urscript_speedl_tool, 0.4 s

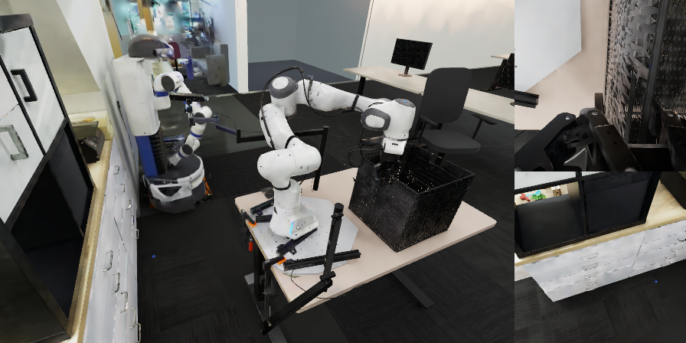R 535 641 944, 0 100 -2, 93 1 38, 42. Camera 791, 0 53 85, 100 0 0

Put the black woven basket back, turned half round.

speedl(in_tool([0.000, 0.003, -0.002, -0.01, 0.00, 0.00]), a=5)
rq_move(254)
